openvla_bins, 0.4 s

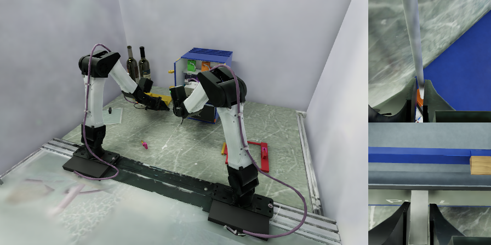R 46 -73 1026, 37 -28 89, 93 20 -32, 12. L -101 -76 1144, 52 27 81, 28 -95 13, 5. Camera 627, 0 -82 -58

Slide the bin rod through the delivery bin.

128 128 127 128 129 127 29 135 129 126 128 128 128 0
